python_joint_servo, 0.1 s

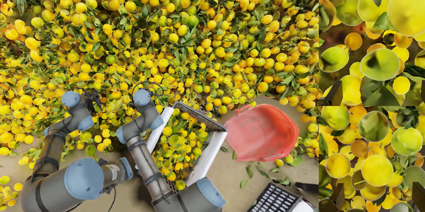R joints -29 -141 -60 -71 100 49, 460 326 223, -16 5 -99, 19 -98 -8, 80. L joints -33 -101 -131 -38 90 96, 339 603 202, 0 0 -100, -63 -77 0, 88. Camera 443 172 1344, 9 6 -99, 49 -87 -1
right.servo_j([-0.510, -2.460, -1.040, -1.239, 1.739, 0.848])
right.gripper.move(0.080)
left.servo_j([-0.572, -1.761, -2.288, -0.661, 1.571, 1.669])
left.gripper.move(0.088)

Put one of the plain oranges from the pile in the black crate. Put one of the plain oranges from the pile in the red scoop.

right.servo_j([-0.509, -2.466, -1.048, -1.227, 1.739, 0.849])
right.gripper.move(0.081)
left.servo_j([-0.572, -1.781, -2.295, -0.631, 1.570, 1.670])
